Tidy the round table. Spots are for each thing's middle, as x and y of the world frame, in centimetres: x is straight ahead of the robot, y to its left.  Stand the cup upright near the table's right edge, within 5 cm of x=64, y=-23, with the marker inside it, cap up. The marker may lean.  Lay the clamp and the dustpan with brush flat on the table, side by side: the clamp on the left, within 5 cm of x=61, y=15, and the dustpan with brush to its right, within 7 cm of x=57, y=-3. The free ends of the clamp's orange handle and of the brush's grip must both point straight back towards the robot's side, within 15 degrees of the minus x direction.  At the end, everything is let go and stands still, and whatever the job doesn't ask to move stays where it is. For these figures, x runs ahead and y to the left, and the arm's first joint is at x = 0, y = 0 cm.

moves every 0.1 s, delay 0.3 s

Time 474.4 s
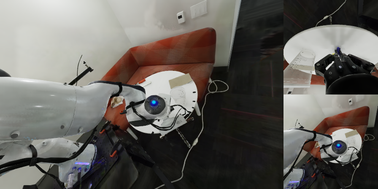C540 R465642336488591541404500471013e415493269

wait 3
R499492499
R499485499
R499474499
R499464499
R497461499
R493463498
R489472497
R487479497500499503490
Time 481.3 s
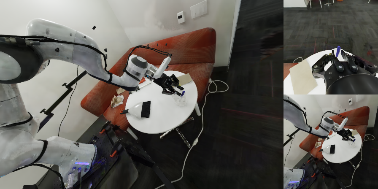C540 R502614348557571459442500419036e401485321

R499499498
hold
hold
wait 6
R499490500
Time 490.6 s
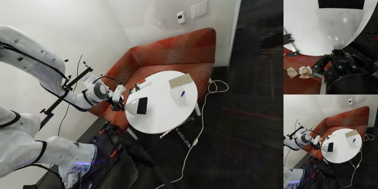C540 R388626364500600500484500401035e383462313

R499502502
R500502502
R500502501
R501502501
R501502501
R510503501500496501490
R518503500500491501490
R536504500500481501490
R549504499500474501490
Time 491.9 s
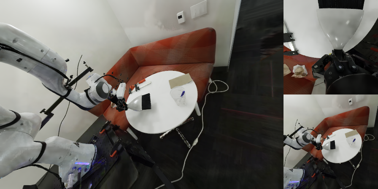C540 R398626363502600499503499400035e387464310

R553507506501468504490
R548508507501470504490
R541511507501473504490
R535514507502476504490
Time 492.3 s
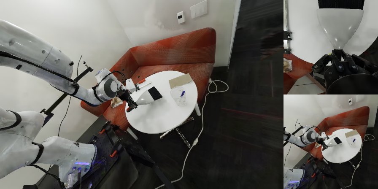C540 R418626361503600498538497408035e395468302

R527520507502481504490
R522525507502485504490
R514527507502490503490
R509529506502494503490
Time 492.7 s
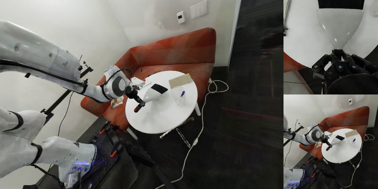C540 R431629361503600498561497421035e402473297

R505525505501496502490
R503521505501498502490
R503513506
R503507506
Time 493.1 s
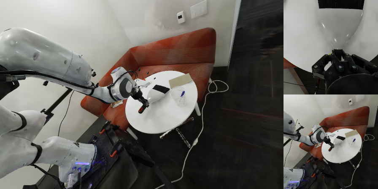C540 R435635361501600499568498427035e407480297

R503503506
R503502504
R502502504
R501502503
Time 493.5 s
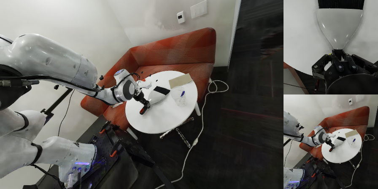C540 R435639362500600499569499427035e409483297

R500502502501499500526
R500501502501499500526
R500501501501499500526
R499501501501500500518
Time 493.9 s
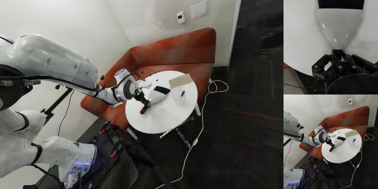C540 R436639362500600499569499428035e410484298

R499501500501500500509
hold
hold
hold
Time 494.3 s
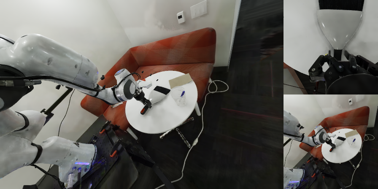C540 R436639363500600499570499428062e410484298

hold
hold
hold
hold
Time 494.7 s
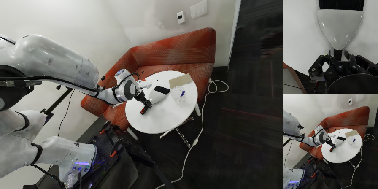C540 R436640363500600500570500428062e410484298

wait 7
R499489500
R499478500
R491464513500504500500
R483452525500509500500
R470459543498515501488
R460471554497519500488
R454485562496522500491
R452494568495523501500
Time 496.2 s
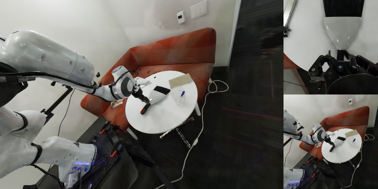C540 R434633369500600503567502426060e407481299

R456498571496524501500
R461500574496525500500
R464504572497525501500
R465507570497524501500
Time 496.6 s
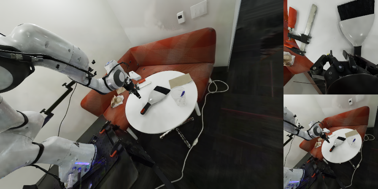C540 R419628388500600503551502414050e402479310

R471509562497522501500
R476509555497519501500
R484508541497515501500
R491507531497512502500
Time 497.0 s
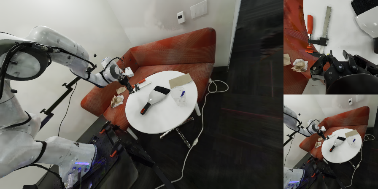C540 R406627409501600502531502405050e397482323

R498506518498509502500
R502504510498506502500
R504503504497505501500
R503502502497504501500
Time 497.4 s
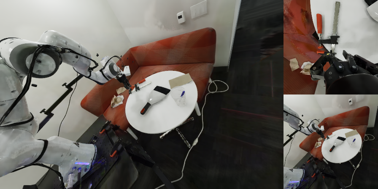C540 R399628421501600502519502402050e393486332

R502501502497503501500
R501501502497503501500
R500501503498502501500
R499501503
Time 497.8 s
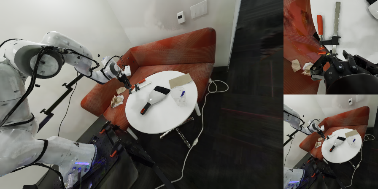C540 R399629423501600502516502401050e393488333

R499501502
hold
hold
hold
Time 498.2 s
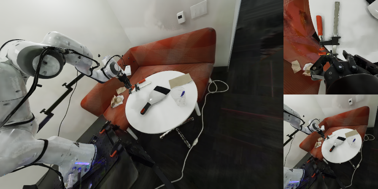C540 R400629423500600500514500401050e393489333

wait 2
R499508500
R498517501
R497528502
R497537505
R498535507
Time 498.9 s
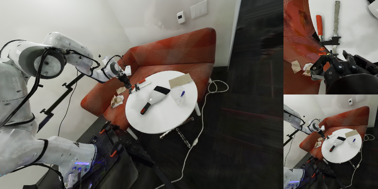C540 R399630423500600500514500401050e393490334

R500531509
R502520509503500498500
R504511509503500498500
R504504508503500498500
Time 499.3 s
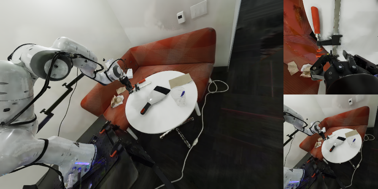C540 R397638422498600497514497401050e394495337

R505501507503500498500
R504501505503500498500
R503502504503500498500
R502502503502500498460
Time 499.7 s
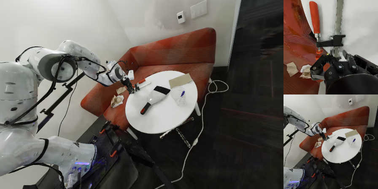C540 R397642423498600497514498401050e394498338

R501502501501500499460
R500501501501500499460
R500500500501500500464
R500500500500500500474
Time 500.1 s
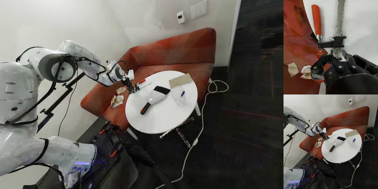C540 R398642424499600499514499401041e394498338

R500499499500500500480
R500499499500500500480
R500499499500500500480
hold
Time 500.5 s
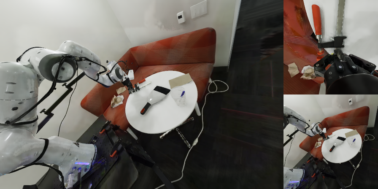C540 R398642425500600500514500401020e394498338

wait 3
R500492499
R500484499
R500474499
R500464499
R499460499
R498460496
R497468493
R497476491
R497482490497500501490
R496484491497500501490
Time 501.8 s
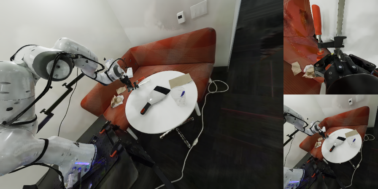C540 R399636427501600502514502401020e393495337

R497485492497500501490
R498484493
R499485494
R499488496
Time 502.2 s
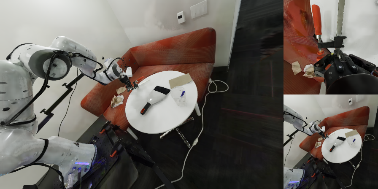C540 R399635426501600502514501401020e393493336

R499494497
R499499498
R500502500
R500503501
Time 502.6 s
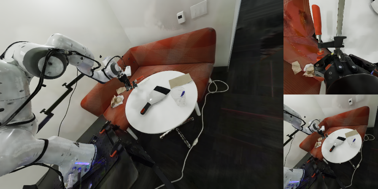C540 R398631425501600500513500401020e393490335

R501503502
R501503503
R500503503
R500503503
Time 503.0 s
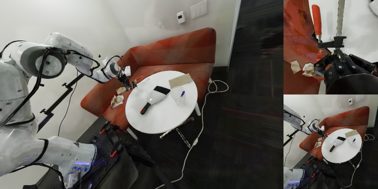C540 R398630424501600499514499401020e392490335

R500503503
R500503503
R500503503
R503501504501506501490
R506499504501512501490
R513495505501524500490
R519492506501534499490
R523489506500543499490
R526487506500548498490
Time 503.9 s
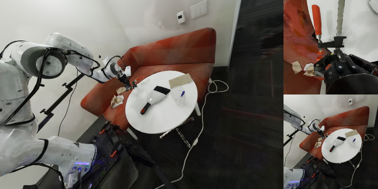C540 R398631424499600499508499400020e393490335

R527486506499550497490
R527485505499551497490
R526486505498551496490
R526488505498551496490
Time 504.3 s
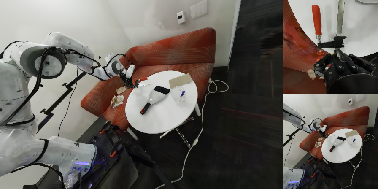C540 R404629425497600500468499405020e393490335

R526490504498551496490
R526492504498552497490
R527494503498552497490
R527496503498552497490
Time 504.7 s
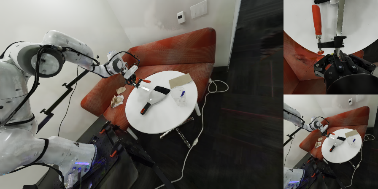C540 R411627427497600501426498432020e391489336

R527499503498551497490
R527502504498551497490
R526505505498550498490
R525508506498549498490
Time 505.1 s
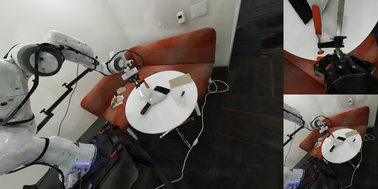C540 R418627427497600501403497478020e389490338

R523511506498545498490
R522513505497542498490
R520516505497537498490
R519518504497534499490
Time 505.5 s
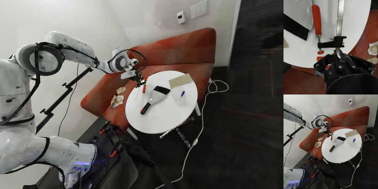C540 R424627428498600502403497526020e387491340

R516522503497528499490
R514526502497523499490
R511528502497516498490
R508528502498510498490
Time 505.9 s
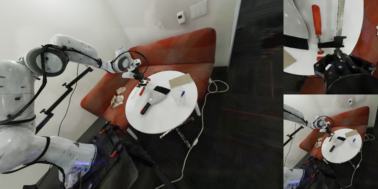C540 R429631429498600502419497558020e387496343

R507524502498506498490
R506519503499505498490
R507512503499504498490
R507507503499503497490
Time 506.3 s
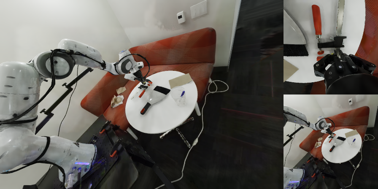C540 R430638429498600501428498569020e387501345

R507503502499503497490
R506502502499503497490
R506502501499503497490
R505502500499503497490
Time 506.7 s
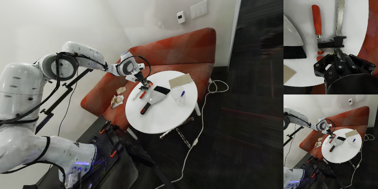C540 R430641429497600501429497570020e388504346

R504503500499502498526
R503502501499501499526
R502502501500500499526
R501503499499500500517
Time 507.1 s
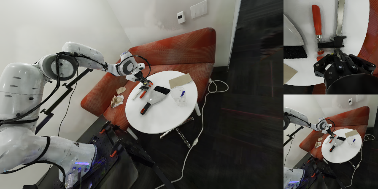C540 R431641430499600501430499571020e387505347

R499505496499500500507
R499505496
R499504497
R499502498
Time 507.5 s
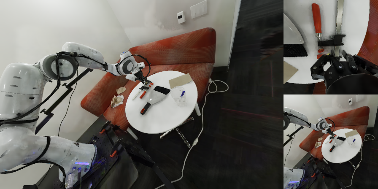C540 R432641431500600501430499572046e387505347

hold
hold
hold
hold
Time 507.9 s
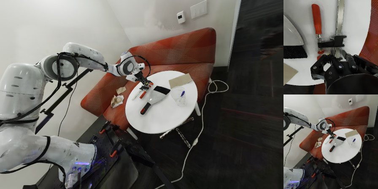C540 R432642430500600500431500572046e387505347

hold
hold
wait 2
R500488500
R500477500
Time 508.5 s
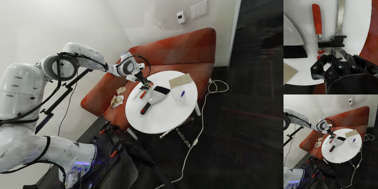C540 R432642430500600500430500572046e387505347

R499457499
R498439497
R494432493498500502540
R491431489498500502540
R489445487498500503538
R488459485498500503528
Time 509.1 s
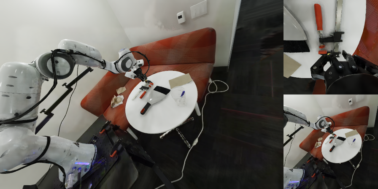C540 R435633433502600502430500572047e386501346

R488477485498500504518
R488489486499500504509
R489496487499500504500
R489498489499501504500
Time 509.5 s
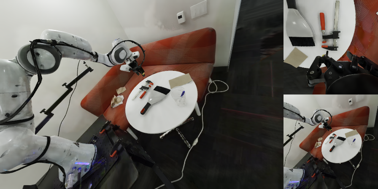C540 R435616433503600501430502571083e383491343

R490497490500501504500
R491496491500500504500
R492495492500500503500
R495495494
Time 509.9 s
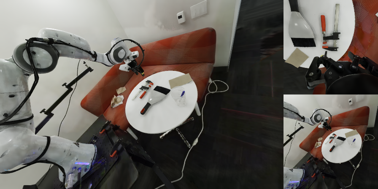C540 R434616432502600500430502571087e383489342

R496496497
R497498499
hold
R500502501
